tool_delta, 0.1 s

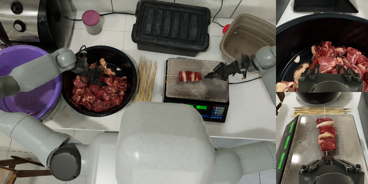R 352 1023 409, -61 80 2, 6 2 100, 3. L -155 1083 405, 61 79 -7, -7 -3 -100, 41. Camera 1141, 0 95 31, 100 0 0

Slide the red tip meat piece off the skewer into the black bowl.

R500500500500500500517 L500500500500499500519
